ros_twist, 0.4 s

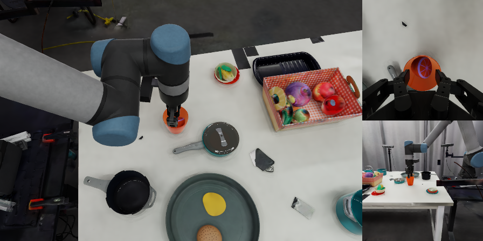R 559 116 94, 0 0 -100, 17 98 0, 51. Camera 553 -218 708, 3 45 -89, 100 -7 0

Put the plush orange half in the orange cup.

twist: {linear: {x: 0.000, y: 0.000, z: 0.000}, angular: {x: -0.01, y: 0.02, z: 0.00}}
gripper: {position: 0.050}
